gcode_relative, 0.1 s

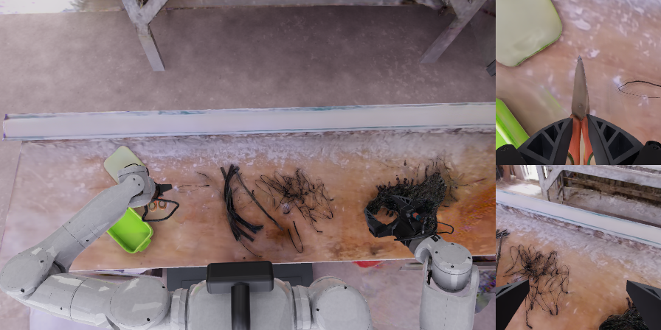R 255 -410 281, 74 31 -59, 38 -92 1, 89. L 360 290 95, 17 4 -98, 22 -97 0, 21. Camera 42 -8 1271, 33 -2 -94, -3 -100 1

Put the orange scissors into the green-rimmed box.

T2 G91 G1 X-22.4 Y20.7 Z-1.0 A-0.1 B0.1 C7.3 S0.0
